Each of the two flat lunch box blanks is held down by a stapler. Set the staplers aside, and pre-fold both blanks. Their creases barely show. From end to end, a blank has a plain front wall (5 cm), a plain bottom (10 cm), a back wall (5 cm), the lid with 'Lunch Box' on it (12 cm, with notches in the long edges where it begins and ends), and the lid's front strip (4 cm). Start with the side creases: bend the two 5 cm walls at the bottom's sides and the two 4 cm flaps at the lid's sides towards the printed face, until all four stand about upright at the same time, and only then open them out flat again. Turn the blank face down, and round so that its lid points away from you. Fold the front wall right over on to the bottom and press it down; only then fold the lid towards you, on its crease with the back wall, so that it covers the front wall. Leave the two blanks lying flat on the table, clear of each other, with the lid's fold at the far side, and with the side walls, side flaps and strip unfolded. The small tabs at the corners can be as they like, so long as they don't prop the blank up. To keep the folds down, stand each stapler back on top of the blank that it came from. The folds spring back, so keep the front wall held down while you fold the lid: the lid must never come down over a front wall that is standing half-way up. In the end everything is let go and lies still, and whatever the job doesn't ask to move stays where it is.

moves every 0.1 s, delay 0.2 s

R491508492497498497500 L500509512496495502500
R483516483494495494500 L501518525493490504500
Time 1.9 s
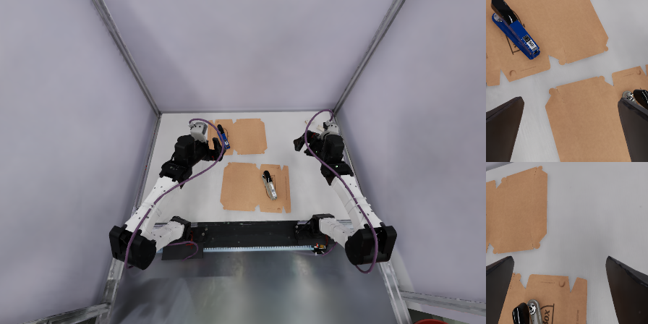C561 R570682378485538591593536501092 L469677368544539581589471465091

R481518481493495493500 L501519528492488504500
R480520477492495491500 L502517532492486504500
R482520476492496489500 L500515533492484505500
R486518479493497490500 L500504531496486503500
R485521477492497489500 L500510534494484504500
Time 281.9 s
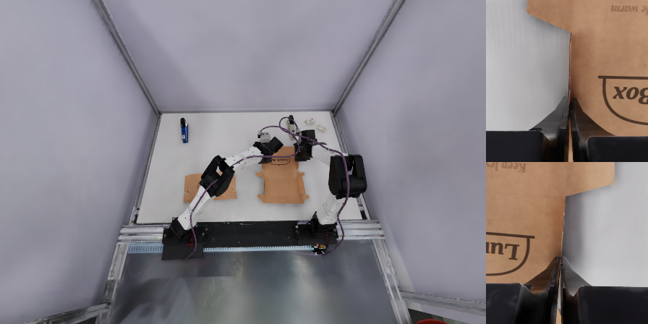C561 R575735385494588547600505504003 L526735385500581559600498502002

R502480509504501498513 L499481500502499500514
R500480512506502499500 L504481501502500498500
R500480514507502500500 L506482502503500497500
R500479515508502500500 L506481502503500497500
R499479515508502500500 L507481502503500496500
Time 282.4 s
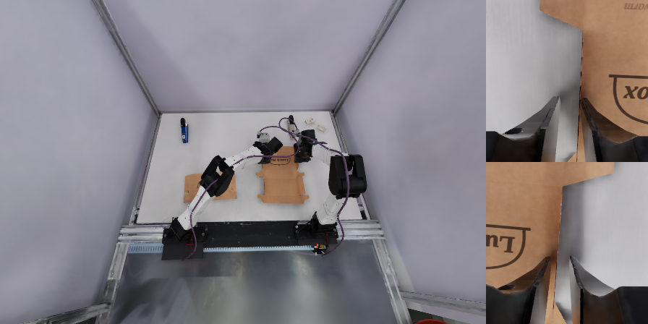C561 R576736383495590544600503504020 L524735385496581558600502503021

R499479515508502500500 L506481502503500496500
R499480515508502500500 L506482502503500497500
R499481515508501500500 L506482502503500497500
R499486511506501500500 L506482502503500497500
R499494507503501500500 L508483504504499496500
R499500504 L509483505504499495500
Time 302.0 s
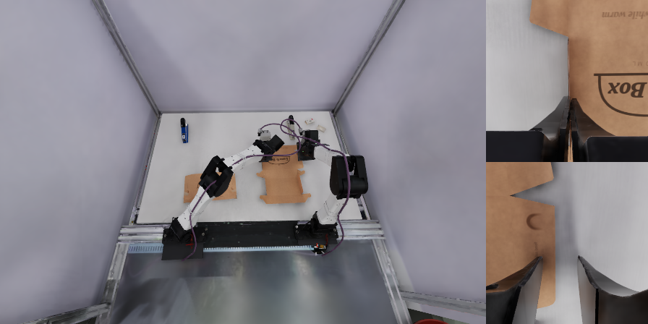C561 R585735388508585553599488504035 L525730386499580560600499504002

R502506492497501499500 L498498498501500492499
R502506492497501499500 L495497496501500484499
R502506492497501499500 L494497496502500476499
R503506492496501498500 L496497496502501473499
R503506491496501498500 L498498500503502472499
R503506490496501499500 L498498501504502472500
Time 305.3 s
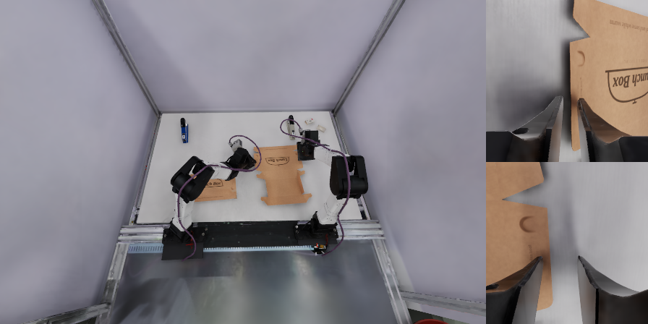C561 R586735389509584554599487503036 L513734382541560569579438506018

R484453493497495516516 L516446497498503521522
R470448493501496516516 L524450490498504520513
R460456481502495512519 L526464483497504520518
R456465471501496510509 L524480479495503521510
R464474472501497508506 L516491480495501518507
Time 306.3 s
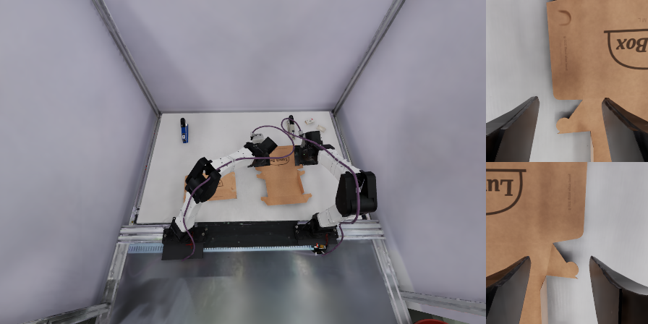C561 R577724371499589545600498506059 L521724372506585553599490505061

R494498463500499504500 L517490465498497505500
R494500468500500504500 L515492465499496501500
R493500475500500504500 L515491470500496497500
R492500481501499504500 L514491474501496495500
R492498487501499503500 L514490479502496494500
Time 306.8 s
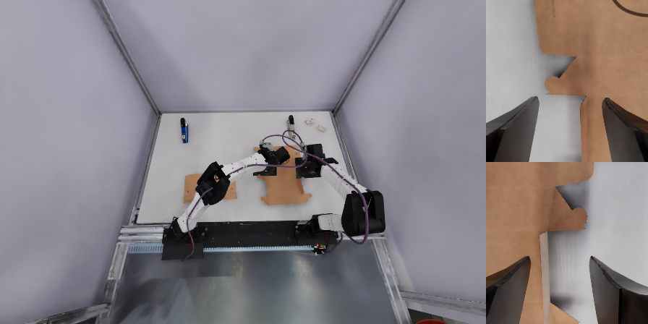C561 R577726355498591542600499506059 L525726359495589545600505503062

R492496493502499503480 L516487484502496492500
R492494498502499503480 L518486487503497491500
R493494499502500503486 L518486489503497491500
R493493500502500503500 L518485490503498490500
R493493500503500504500 L520483491503498489500
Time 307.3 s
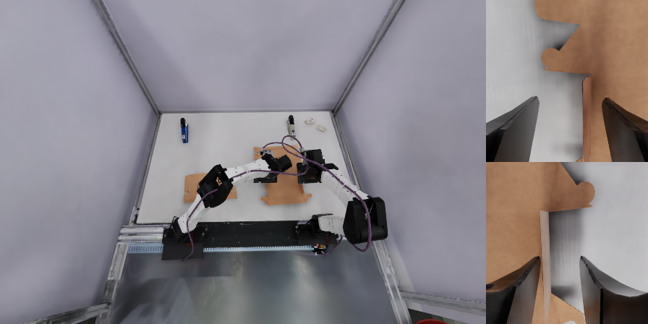C561 R577728350498591541600499506040 L524730351490590542600508504062

R492493501503499504500 L521483491503498489500
R492493501503499504500 L524481493504498488483
R492492503503499504500 L526480494504498488483
R492491504503499504500 L525480495504498488487
R492491504503499504500 L523479497504498488500
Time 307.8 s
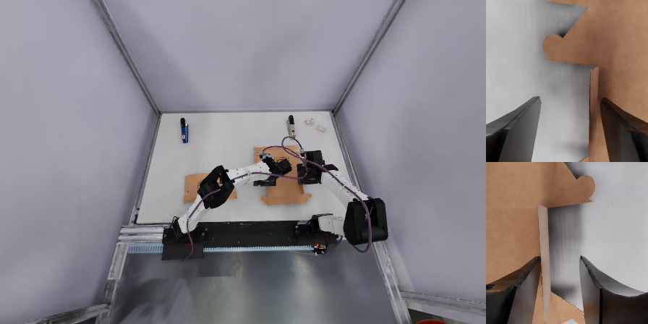C561 R577729349499591540600499506040 L523733348489591540599510505052

R492491504503499504500 L522479499504499488500
R492492504503499504500 L522479499504499488500
R492493503502499503500 L522479500504499488500
R494495503 L523477500505499488500
R496497503 L521477500504499489500
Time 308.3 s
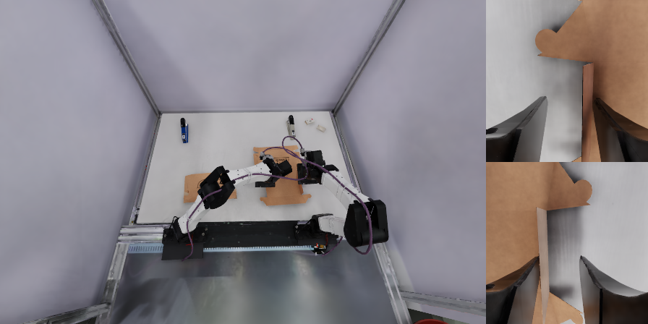C561 R577728349498591542600500506040 L524734347489591540599510505045

R499497503 L517479501504499491500
R500497503 L511483502503499494500
R500497503 L506490504502499496500
R501498502 L503497503
L499501502
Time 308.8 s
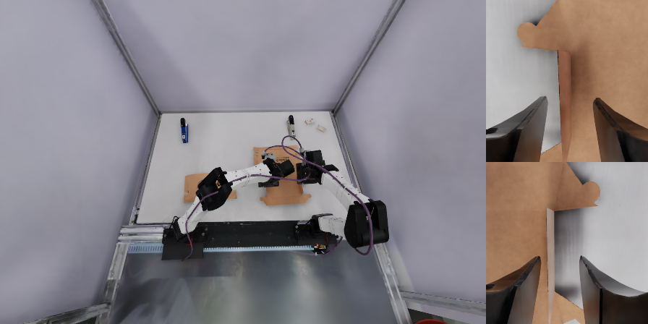C561 R575727349496590543600502507040 L529728346497590543600500506045

L498502501
L498502501
L498502501
L498502501
L498502500
L499502500
L499502500
L499502500
L499502500
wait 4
R500500500500500500488 L498501500500501501477
R500500500500500500488 L496501500500501501477
R500500500500500500491 L496501500500501501462
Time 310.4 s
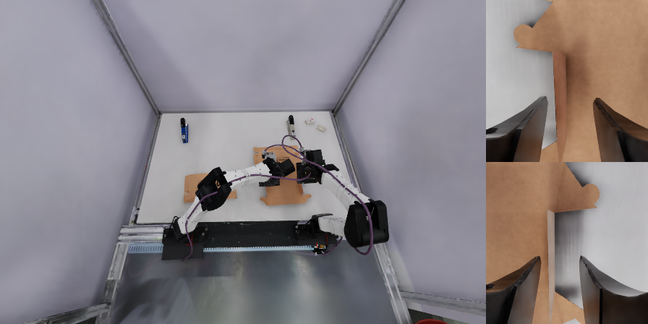C561 R575727350496590543600502507038 L530728347498590544600499507042

L496501499500501501477
L497500499500501501487
L497500498
L497500499
L497500499
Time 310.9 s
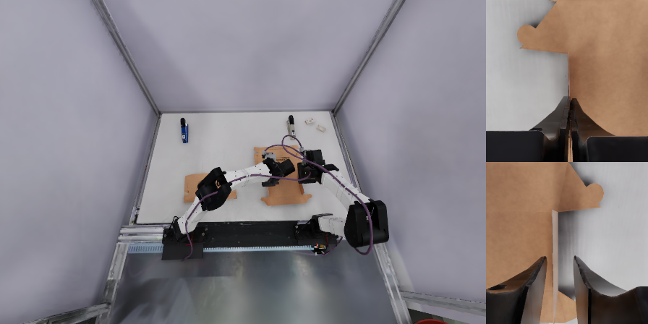C561 R575727350496590543600502507028 L530728347498590544600499506002

R499501500500500498493 L497500499
R499501500500500497493 L497500499
R513502501501501493510 L497504499
R524502502501501490514 L497507500
R526502502501501490511 L497508500
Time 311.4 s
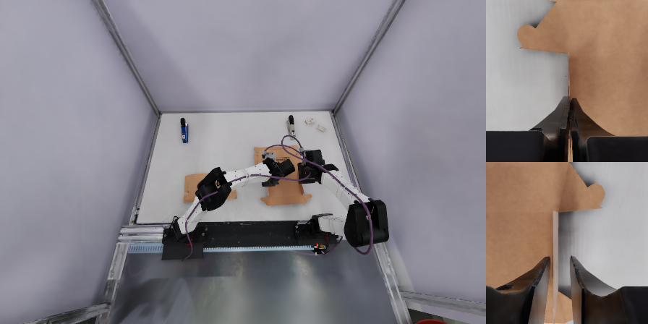C561 R575727350496590542600501507023 L530728347499590544600499506002

R526506502501501489500 L498508500
R522510501501499487500 L498508499
R517510501501499489500 L498508500
R514514500501500491500 L498507500
R511516499501500493500 L498508500
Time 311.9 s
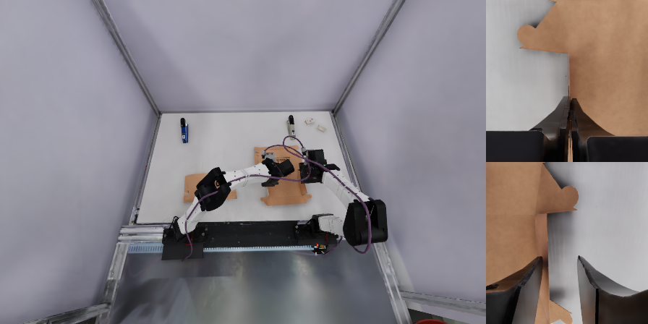C561 R580727350502590543600495506036 L530728347499590544600498506002

R509515499501501495500 L498507500
R507515499501500496500 L498507500
R506513500502501496500 L498507499
R505513499502500496500 L498507500
R505514499501500496500 L498507499
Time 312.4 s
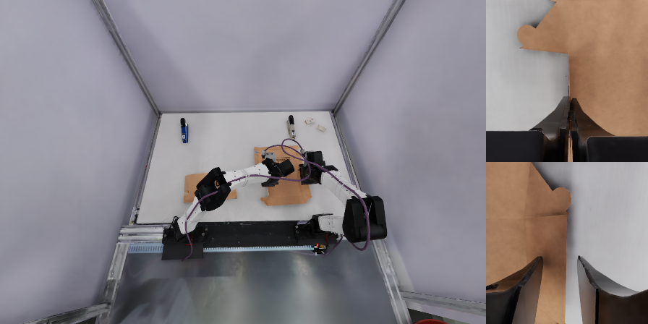C561 R582731350506590543599490507036 L530728347499590544600498505002

R506514499501501497500 L498507499
R505513499501501497500 L498507499
R505510498501501497500 L498507499
R505507498501500497500 L498507499
R505507497501501497500 L498507499
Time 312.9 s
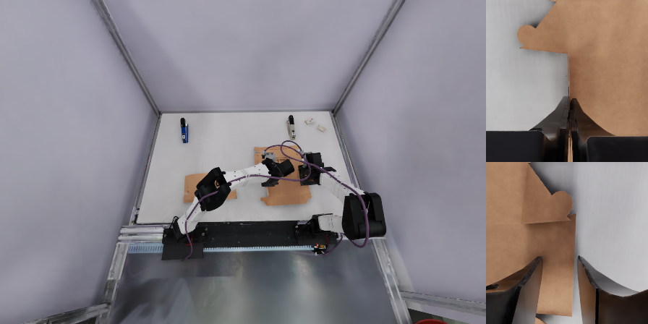C561 R582734351507590543599489507036 L530728347499590544600498505002

R506507497500501497500 L498507499
R506507496500501497500 L498507499
R505507495500501497500 L498507499
R505506494499500497500 L498507499
R505506493498500497500 L498507499
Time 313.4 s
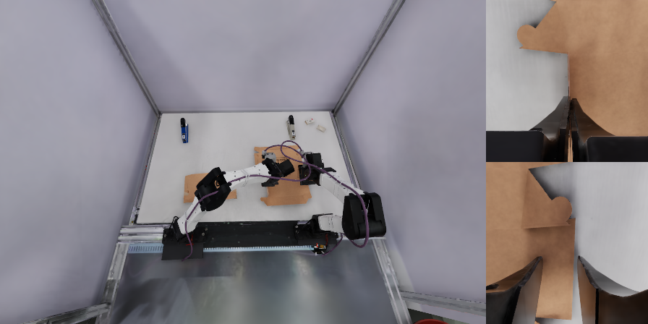C561 R582734352507589545599489506036 L530728347499589545600498505002

R505506493498500497500 L498506499
R505506493498500497500 L498506499
R505506493498500497500 L497506499499500493499
R505506493498500497500 L496506500499501485499
R505505493498500497500 L495505501501501478499
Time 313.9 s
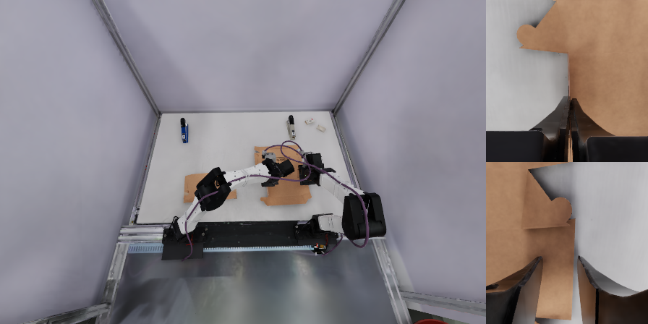C561 R582735352507589546599489506036 L530728347500589545600498505002

R505505493497500497500 L495504503501500475499
R505504493497500497500 L495504504503500474499
R504504493497500497500 L495504504504500474500
R504504493497501498500 L496504505506499474500
R504504493497501498500 L496503505506498475500
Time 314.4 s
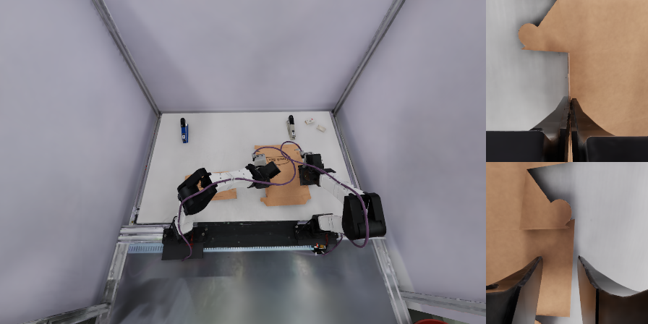C561 R583735352507588546599489506036 L527729346525584548595469505002

R504504493497501498500 L496504506507497475499
R504504493497501498500 L496504506506497475499
R504504493497501498500 L490503507504498486521
R504504493497501498500 L485502509502499498521
R504504493497500498500 L481498508499500512538
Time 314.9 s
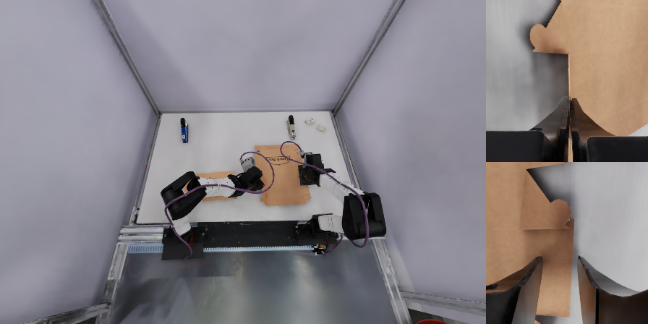C561 R583735352507588546599488506036 L524731346549568554580440504003

R504504493497500498500 L485486508499502517522
R503504493497500498500 L487484505497504523518
R503504493497500498500 L485486503495503527500
R503504493497501498500 L490483503495503528500
R504504493497501498500 L494486502495503529500
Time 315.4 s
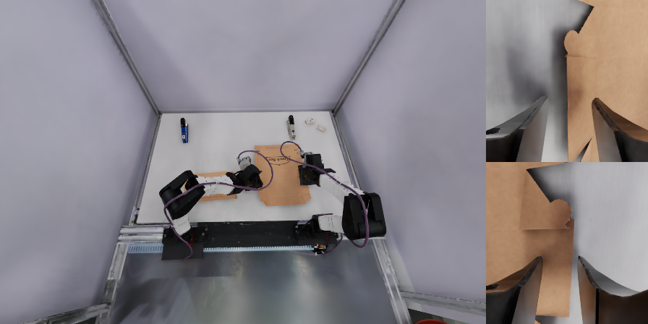C561 R583735352507588546599488507036 L518732348539577551588452505043

R504504493497501498500 L493493499495502531500
R504504493497501498500 L493496495495502531500
R504504493497501498500 L492500494497502529500
R504504493497501498500 L490502495498501527500
R504504493497501498500 L488504497500500521500
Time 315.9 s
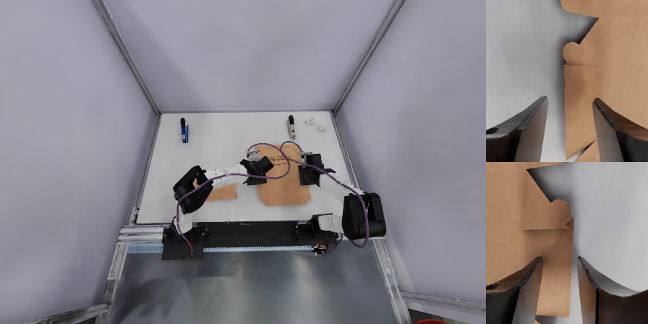C561 R583735352507588546599488507036 L519730350513588545598483506044

R504504493497501498500 L490504499501500515500
R503504493497501498500 L493501500502500509500
R504504493497501498500 L498498503503500505500
R504504493497501498500 L503497504504500502500
R504504493497501498500 L503499504503500501500
